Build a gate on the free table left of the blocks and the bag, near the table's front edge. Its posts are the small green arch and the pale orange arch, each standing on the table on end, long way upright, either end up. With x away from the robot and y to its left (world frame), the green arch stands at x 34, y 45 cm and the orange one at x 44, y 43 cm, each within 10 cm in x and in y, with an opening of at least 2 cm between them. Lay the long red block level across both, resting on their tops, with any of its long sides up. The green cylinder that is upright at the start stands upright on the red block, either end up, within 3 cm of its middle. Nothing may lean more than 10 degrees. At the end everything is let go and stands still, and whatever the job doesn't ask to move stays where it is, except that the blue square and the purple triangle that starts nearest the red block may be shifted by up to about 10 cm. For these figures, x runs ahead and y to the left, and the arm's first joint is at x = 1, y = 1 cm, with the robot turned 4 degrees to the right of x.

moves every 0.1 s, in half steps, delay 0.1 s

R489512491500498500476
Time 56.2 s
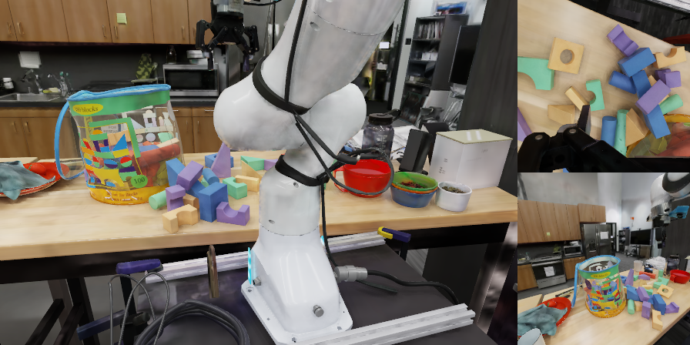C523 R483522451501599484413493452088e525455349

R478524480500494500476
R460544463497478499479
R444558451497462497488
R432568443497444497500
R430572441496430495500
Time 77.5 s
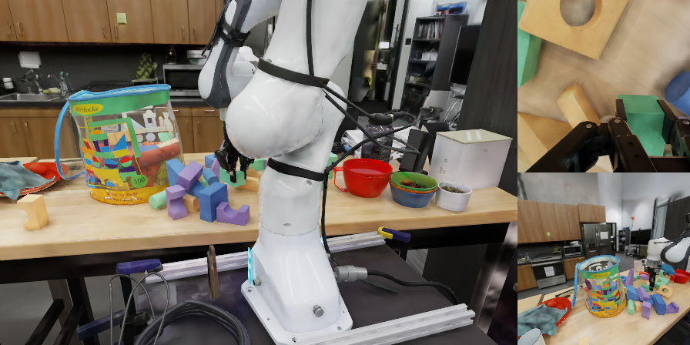C523 R486589463501600499426500433033e528450383

R511310501516468461490
R499326490521458449490
R486342484523452444490
R458380470524450439490
R431410458525448437490
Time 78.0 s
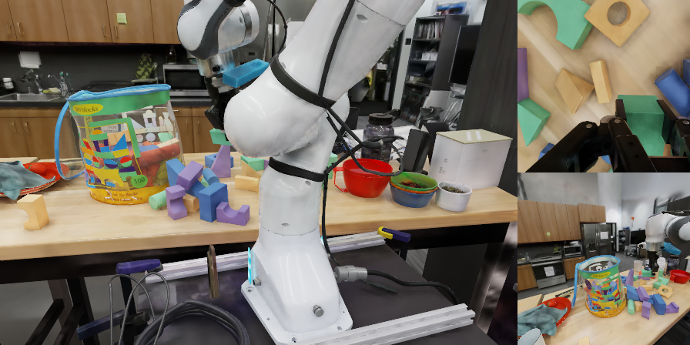C523 R482559460524596514451524416033e539453366

R409450450525448437490
R398478448524448435490
R392502450524450435490
R385518454524450435490
R380526456524450435490
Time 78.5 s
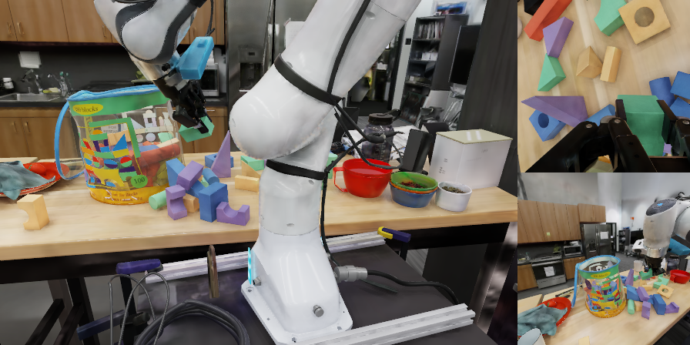C523 R466553449545581538492546412033e532452367

R374528458524450435490
R368528458524450435490
R361530458523450435490
R355530458523450437490
R353532457523450437490
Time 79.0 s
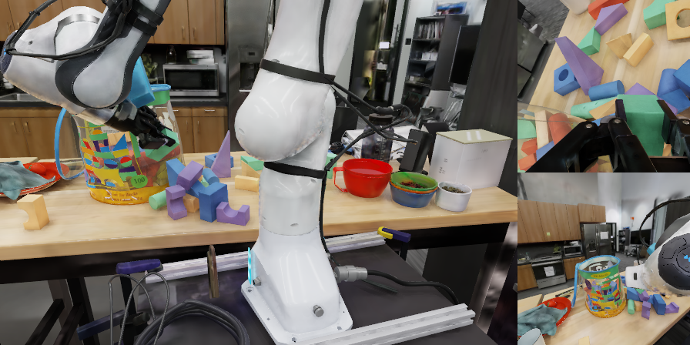C523 R443558438551552569547551428033e503450377

R349534458524448439490
R349534458523448437490
R347534459523448437490
R345532459523448437490
R346534461521448438490
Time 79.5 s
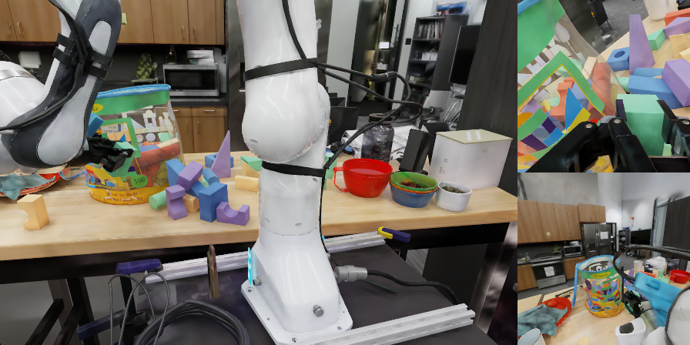C523 R417562430535523591584535459033e475459383

R346534461522448440490
R353558465521452442490
R359580469520456447490
R395606483516470461490
R427622495514482472490
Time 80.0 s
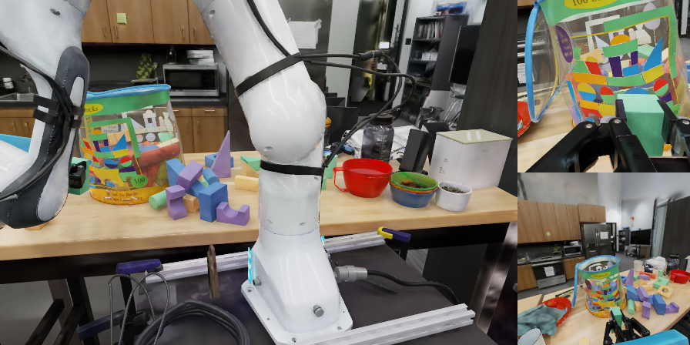C523 R393572424507505600600506493033e456472382

R459618503511492484490
R472606505508498491490
R480580503505500496490
R483556499
R485536499
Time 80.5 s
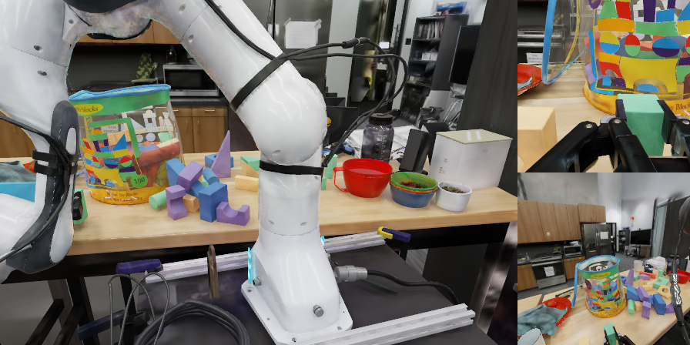C523 R389590425504503600600498497033e445485382

R488524496506500504490
R490514495506500504490
R490510495506500504490
R491508497506500504490
R492508496
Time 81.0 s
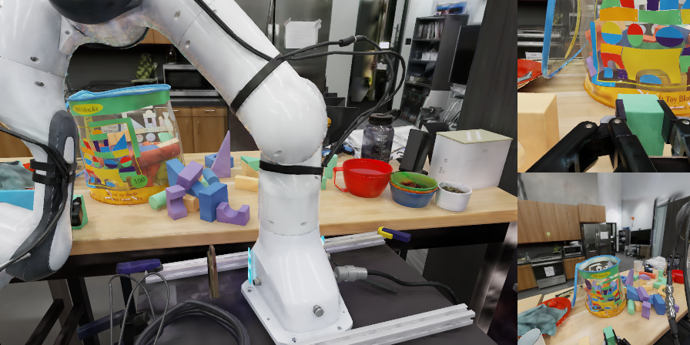C523 R388592425504502600600498496033e443488382

R492510496
R494510496
R495508497
R496508499
R496508499
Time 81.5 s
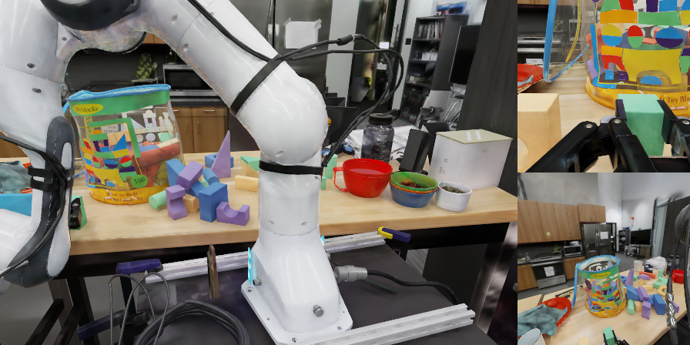C523 R388592425504499600600499496033e442490382

R496506499
R496506501
R498506501
R498506501
R500506500
R500506500
R500506500
R500506500
R500506500
R500504500496500499531
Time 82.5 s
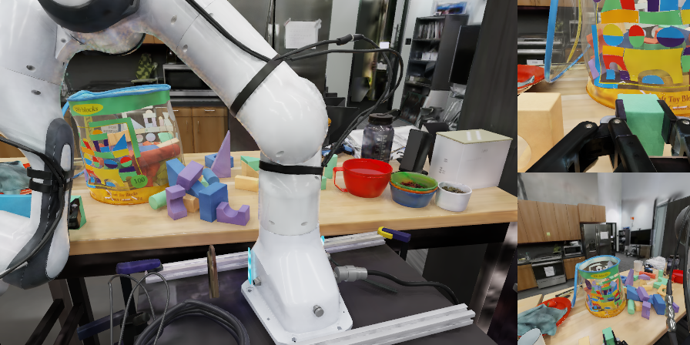C523 R388592425504499600600500496033e442491382

R500504500496500499531
R500502500497500499531
R503496503499500498524
R504472494502502499515
R504454486504502499507
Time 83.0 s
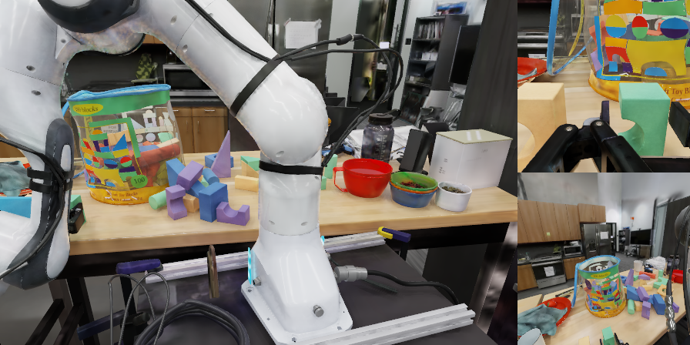C523 R387594424503502600600500497064e442490381

R506424468
R507394451
R545362451497510497500
R585340457490516495500
R632342483475530496500
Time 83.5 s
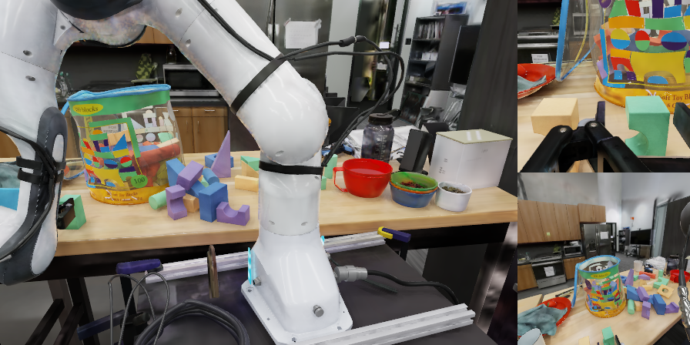C523 R385586418504504600600502496064e446485381

R664352510463542498500
R673380537453550503500
R672404554446554508500
R668426561445554512500
R666440560446556516500
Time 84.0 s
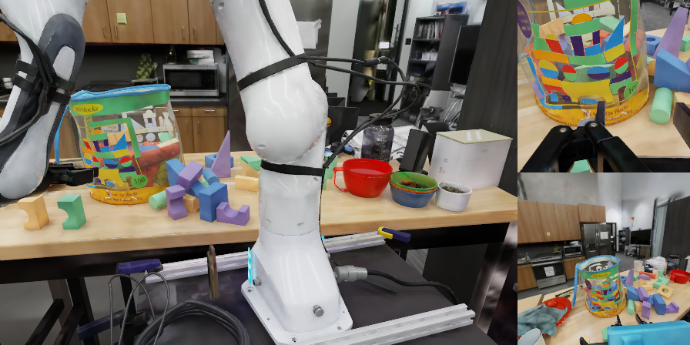C523 R409567421533535588594502465064e470462382

R666450560448556522500
R663458559449556525500
R664464561453558529500
R664468561456558532500
R664476561459558535500
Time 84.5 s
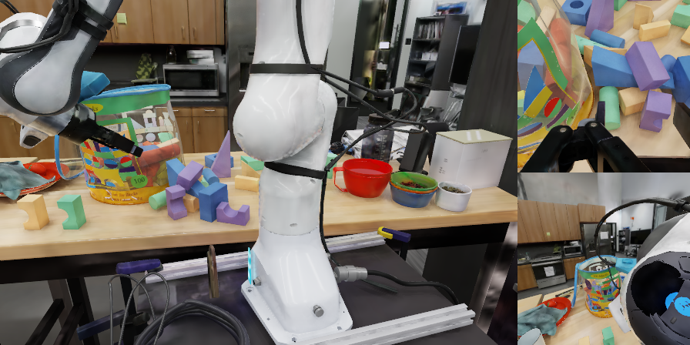C523 R432562434551566556573501432064e496451381

R661482560462560538500
R660488556465560541500
R656492555469560544500
R653498552474562547500
R648500551476562548500
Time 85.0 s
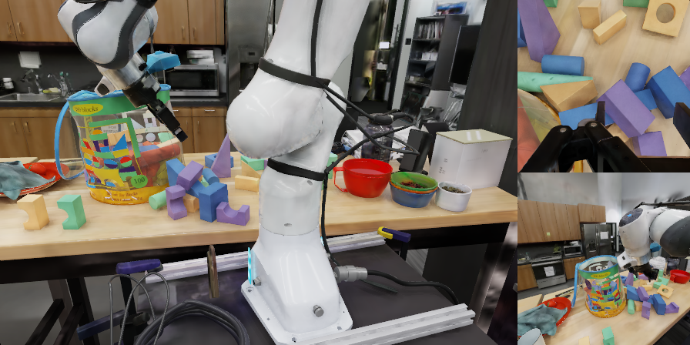C523 R454559450547585524543502410064e514448376

R646504550482562548500
R639504550484564547500
R637506551488564546500
R631506551493564547500
R629508556498566545500
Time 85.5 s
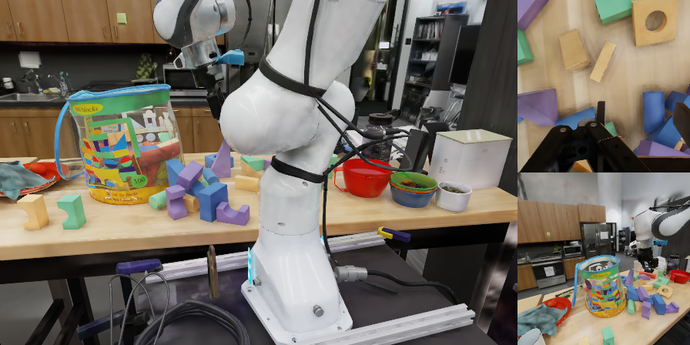C523 R483558470522598502496503400064e526450371

R627508557499568542500
R626506561503568539500
R624504568506570536500
R623506577508572531500
R624510585507574527500
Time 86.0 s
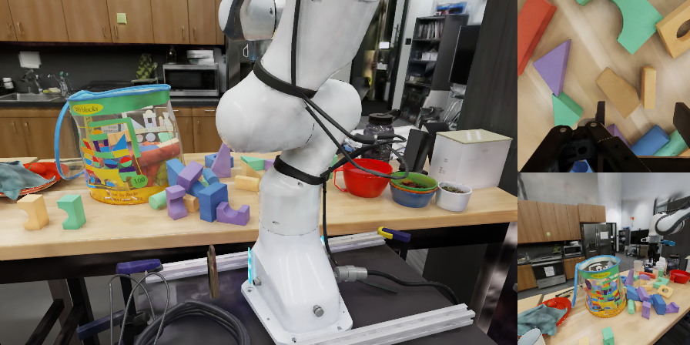C523 R508558485500600504455503411064e528450372

R625526589504572520500
R624540593503570516500
R612574587499556509500
R598602579496544506500
R567626555492526503500
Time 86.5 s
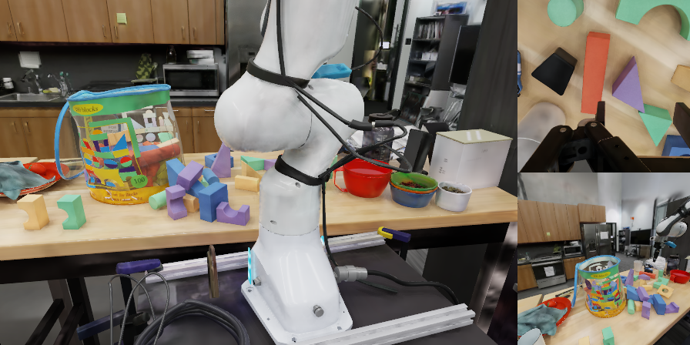C523 R536564504492598515418502442064e524450387

R542640537492510501500
R515634518492502501500
R500622506492498501500
R491596499492496503500
R484576497495494504500
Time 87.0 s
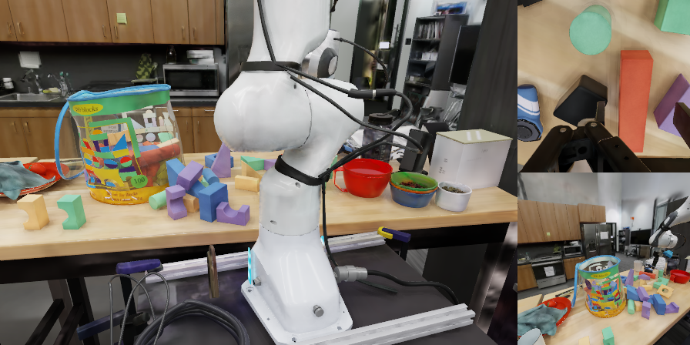C523 R543586509495599514414503448064e514453408

R482548496496494506500
R483526493496494508500
R484512491498496507500
R484506491499496509500
R482504489499496509500
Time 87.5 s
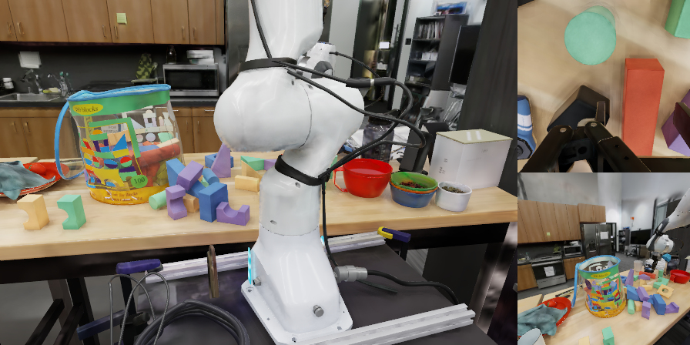C523 R544591510496599513415504448064e511456414

R479506488497496509500
R481504487496496508500
R485504486496498508500
R489502487497498505500
R492500490
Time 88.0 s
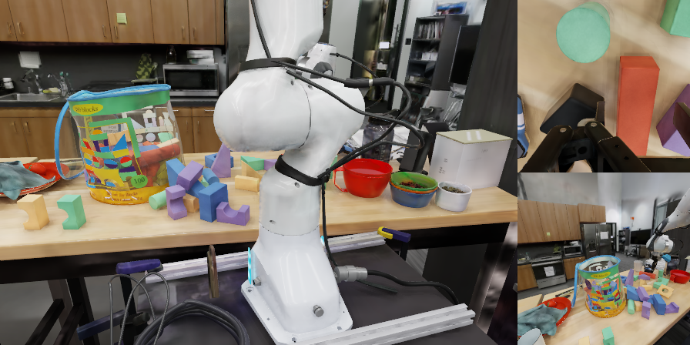C523 R542592509493599512416501446064e511456414

R496498493
R496498495
R496496495
R497496497
R497496497
R499496498
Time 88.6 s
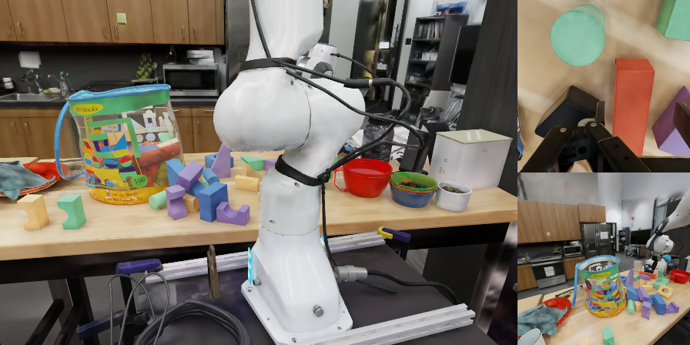C523 R541592509492599512416500446064e511456414

hold
hold
hold
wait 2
R504524501
R505546503
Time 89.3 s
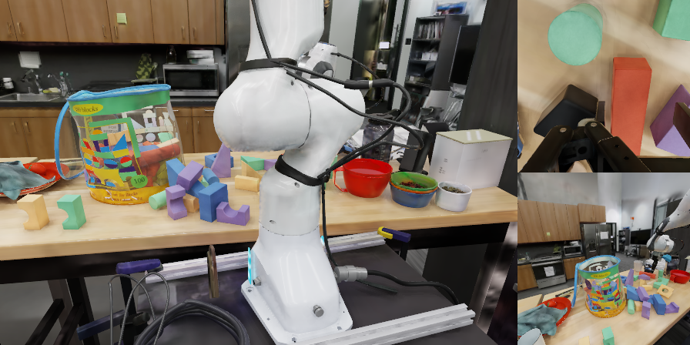C523 R541592508492599512416499446064e512456414

R506564504
R511578507
R515572512500500494500
R515562514500500494500
R515544518500500494500
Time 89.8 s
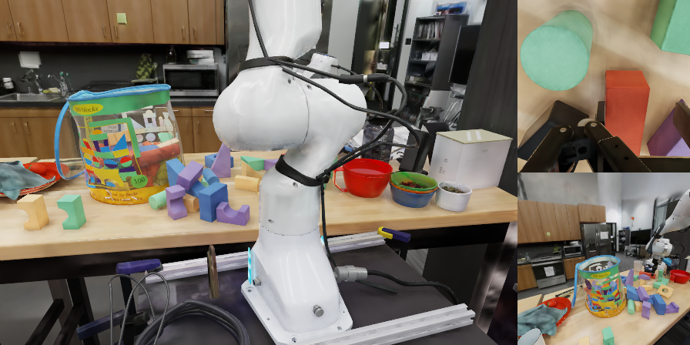C523 R540600506489599511416497446064e511458419

R514530523502502493500
R514518523502502493500
R514514523504502494500
R513512521503502495500
R513512521503502495500
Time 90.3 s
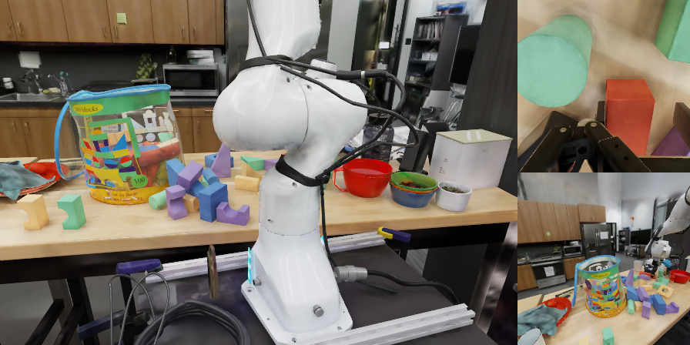C523 R540603506490599510416497446064e510460422

R513512519503500495500
R510512518
R508512512
R504508507
R503502503
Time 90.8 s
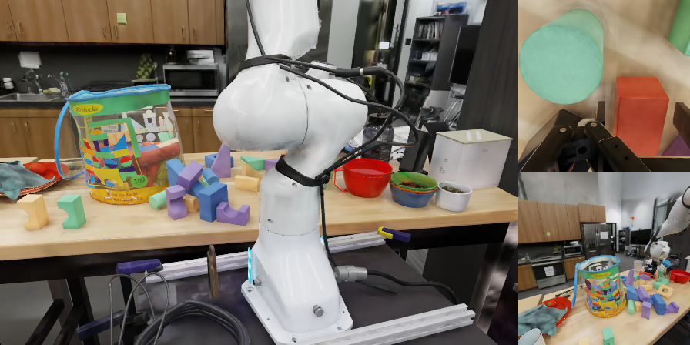C523 R541605509492599511416499446064e509461424

hold
R499496498
R499496498
R497496497
R497496497
R497496497
R497496497
R497496497
R497496497
R497496497
R497496497
R497498497
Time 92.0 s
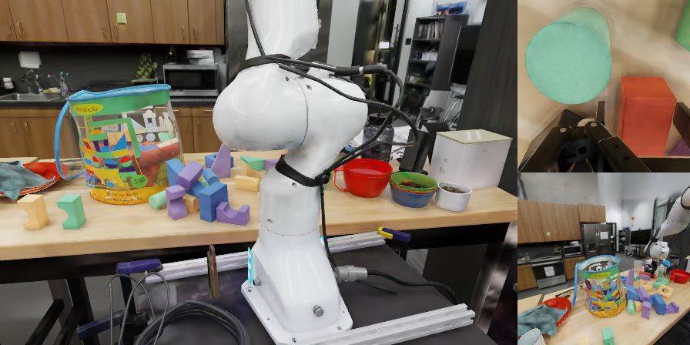C523 R542605509492599512416500446064e509462425

R498498494
R498500494
R498500494
R499500496
hold
hold
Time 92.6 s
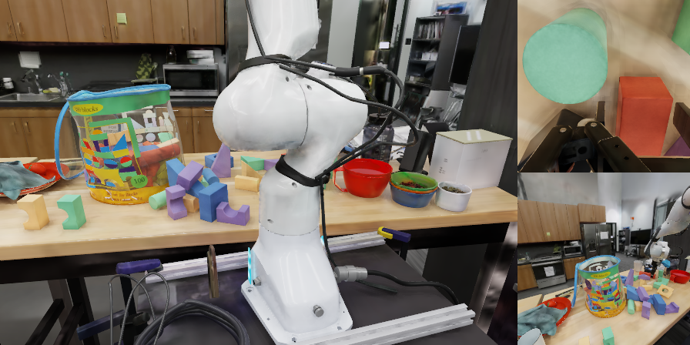C523 R542605509492599512416499446064e509461424

hold
R500500500500500500460
R500500500500500500460
R500498500500500500460
R500498500500500500460
R500498500500500500460
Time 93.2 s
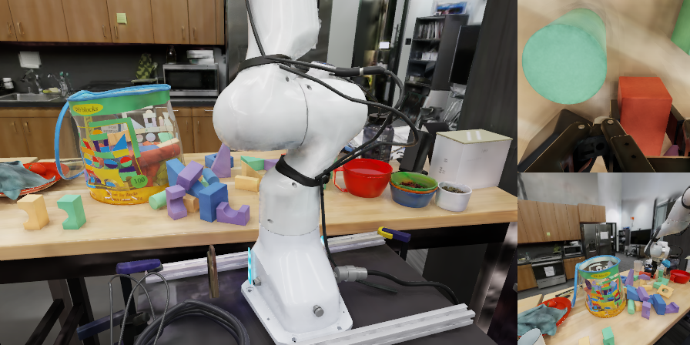C523 R541605509492599512416499446035e509461424

R500498500500500500465
R500482500499500498467
R500464500499500498467
R501430497499500498468
R501402496
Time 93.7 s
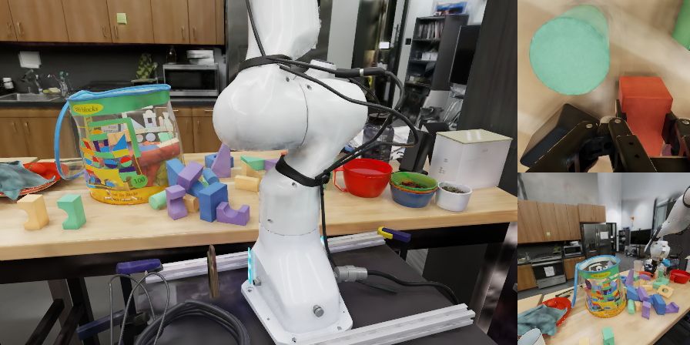C523 R542602510492599512416500445032e510460422

R495368491499500503490
R492344490497496503490
R483326480497484503490
R476316472497472503490
R448330452499458503490
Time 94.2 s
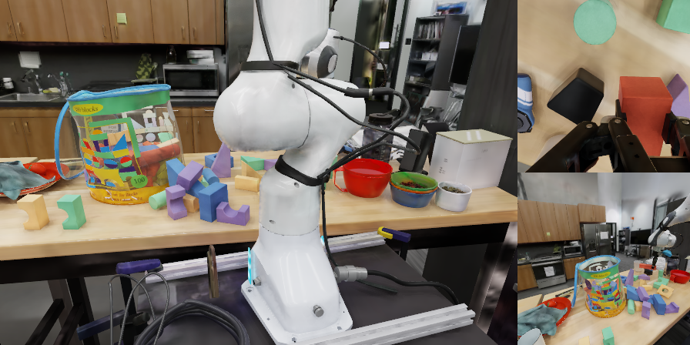C523 R541578510492599512421501439032e516453405

R425348433498448501490
R393396407498444501490
R372436389497440499490
R359476376497440499490
R357498371499442498490
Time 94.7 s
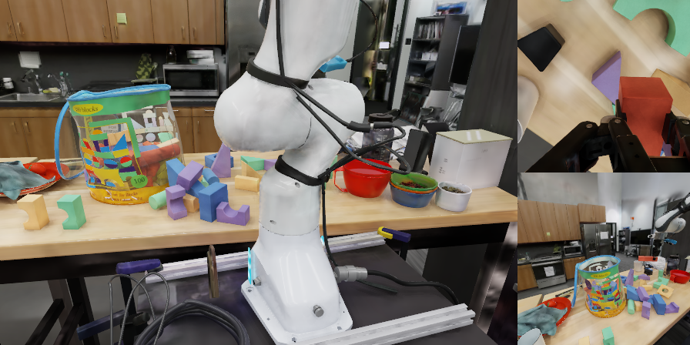C523 R522554495487599507448500415032e527450377

R361508369499448498490
R364512371499452498490
R366510372499456498490
R367508374502460499490
R369506375502466499490
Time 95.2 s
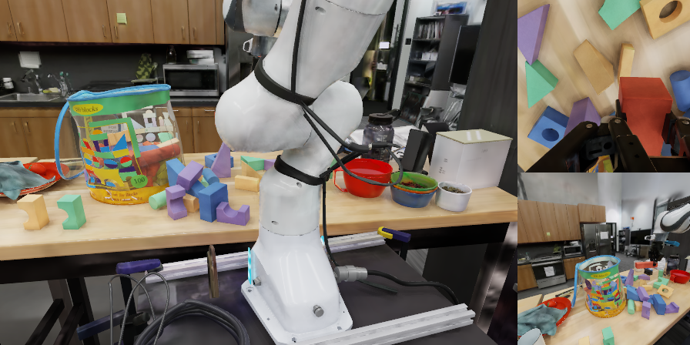C523 R496557475486599503475499403032e533453361

R367506376500472500490
R364506377500478500490
R359506376498482501490
R357506377496486501490
R358506379496488501490
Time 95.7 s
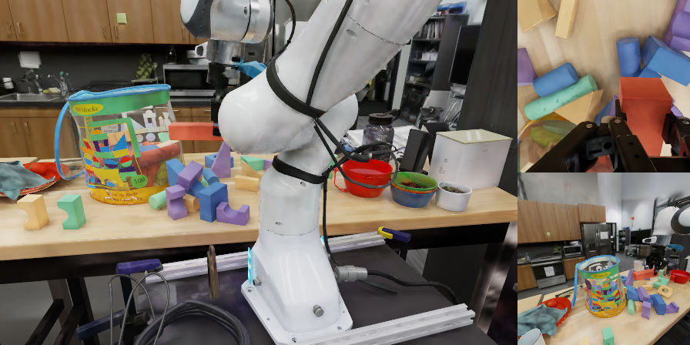C523 R468559450487599501496501400032e540458353

R355506384497492503490
R350508388499494503490
R345510396
R338514402499498503490
R330518414
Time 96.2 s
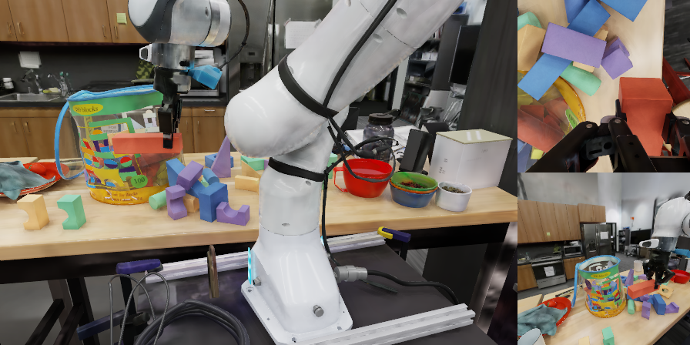C523 R445560430486599501503502400032e541457355

R319520426
R306524449493502498490
R294528466491502497490
R291540501491504497490
R295548529489504498490
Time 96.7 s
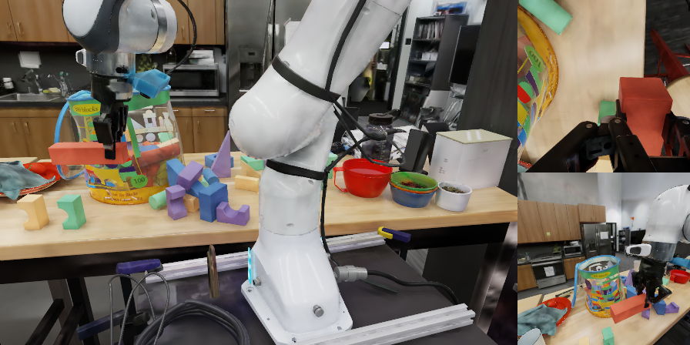C523 R414561417484599503506504400032e523451368

R321574545491506497490
R350594555492506496490
R393606545496506495490
R424606532496504495490
R449588517
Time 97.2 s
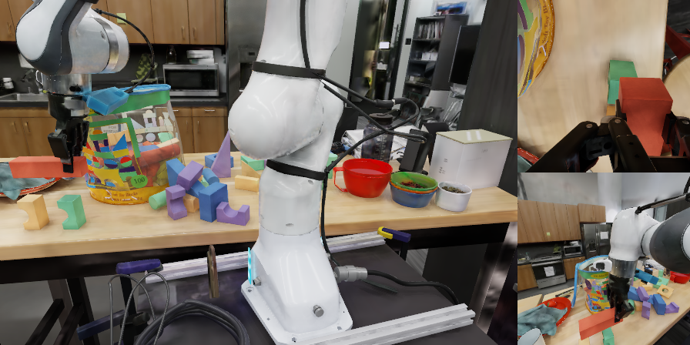C523 R393572423485599500506500400032e500450383

R463568510
R471548508
R477534506
R479526507
R479522507
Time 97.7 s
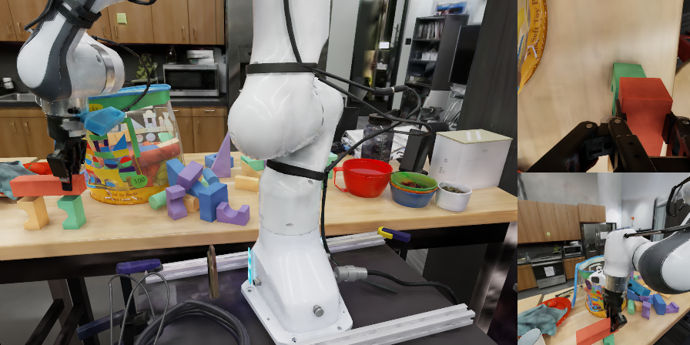C523 R390582424486599498506499400032e491452390

R481518506
R481516506
R481516506
R481514506
R481514506
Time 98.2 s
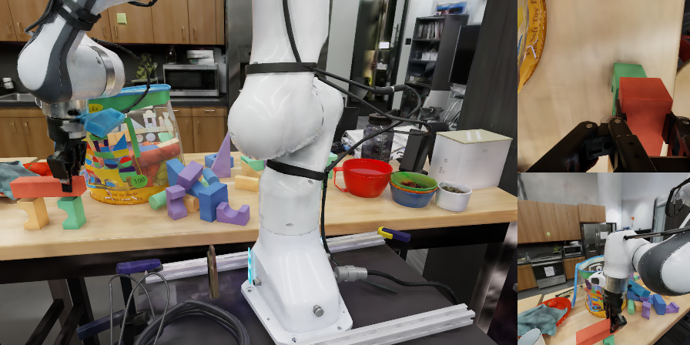C523 R390583424486599498506499400032e490452390

R483514506
R487512504
R492506503
hold
hold
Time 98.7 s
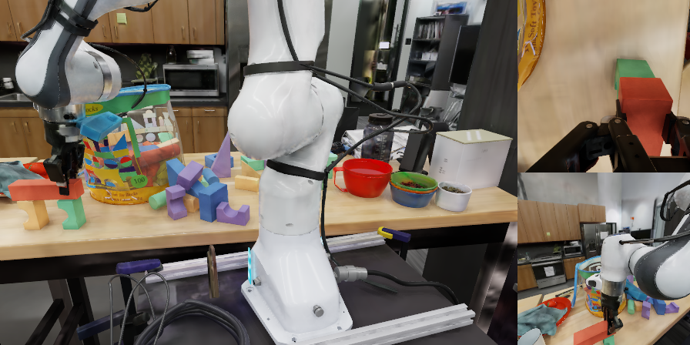C523 R388585425486599499504499400032e487454392

R502496499
R504496499
R504496501
R504496501
R504496501
R504496499
R504496499
R504496499
R506498498
R506498498
R506500498
R506500498
